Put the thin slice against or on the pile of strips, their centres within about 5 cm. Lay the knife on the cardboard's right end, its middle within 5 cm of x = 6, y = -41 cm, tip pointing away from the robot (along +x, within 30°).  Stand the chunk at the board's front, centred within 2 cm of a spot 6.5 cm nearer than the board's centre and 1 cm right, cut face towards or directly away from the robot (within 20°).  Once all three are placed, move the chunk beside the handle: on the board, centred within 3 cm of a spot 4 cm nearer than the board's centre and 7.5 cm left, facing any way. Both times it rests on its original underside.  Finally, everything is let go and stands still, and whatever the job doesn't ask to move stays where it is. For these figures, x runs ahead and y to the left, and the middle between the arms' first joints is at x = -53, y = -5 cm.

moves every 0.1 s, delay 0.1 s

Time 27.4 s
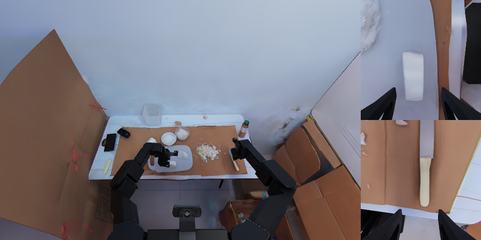C548 R593772407499600500598501518043e617699336 L478778404534594498500498400055e418721348

R504501497 L499491505
R501501498 L499493504
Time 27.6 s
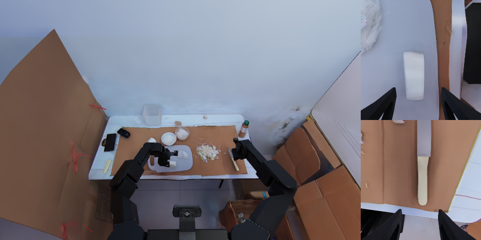C548 R594772407499600500599501517043e618699336 L478776405534594499500499400055e418720348

R499501498 L500496502
hold
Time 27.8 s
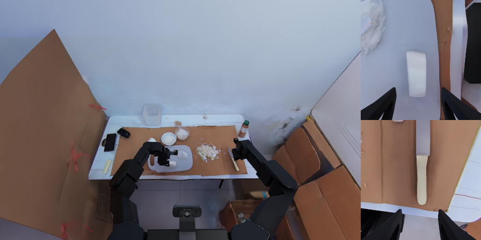C548 R594772407499600500598501518043e618699336 L478776405534594499500500400055e418720348

hold
hold
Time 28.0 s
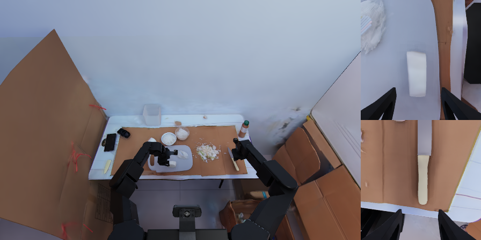C548 R594772407499600500598501518043e618699336 L478776405534594500500500400055e418720348

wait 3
L504507502
L508514503
L510520501
